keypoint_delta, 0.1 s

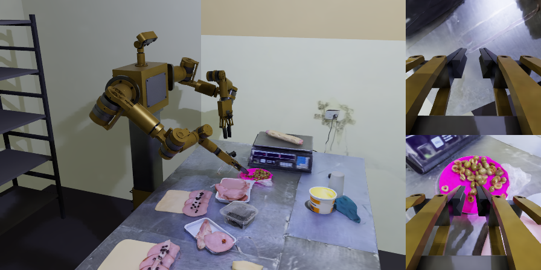R 235 871 1801, 72 65 25, 32 0 -95, 19. L 153 767 2089, 10 99 -11, -74 0 -67, 22. Camera 914, 0 34 94, 100 0 0

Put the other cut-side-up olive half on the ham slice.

R501510502502501495499501503 L500500500497500497503500503
